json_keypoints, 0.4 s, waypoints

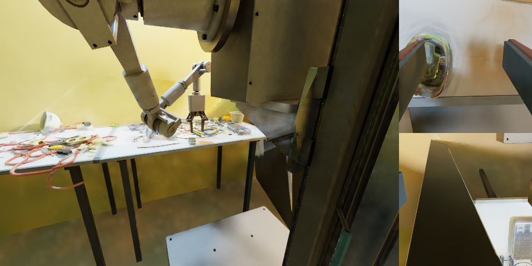R 192 -471 360, 0 1 -100, 3 100 1, 78. L 448 48 61, 0 0 -100, 0 -100 0, 55. Camera -324 312 302, 90 -32 -30, -34 -94 0
{"right": {"points": [191.1, -472.2, 480.4, 190.0, -519.6, 359.7, 193.3, -421.5, 361.1]}, "left": {"points": [448.2, 47.7, 180.9, 448.0, 10.8, 60.8, 448.3, 85.5, 61.1]}}

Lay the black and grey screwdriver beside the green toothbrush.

{"right": {"points": [191.0, -472.0, 480.4, 189.8, -519.3, 359.7, 193.2, -421.2, 361.2]}, "left": {"points": [503.3, -47.3, 180.8, 513.2, -83.9, 60.8, 494.5, -10.6, 60.7]}}
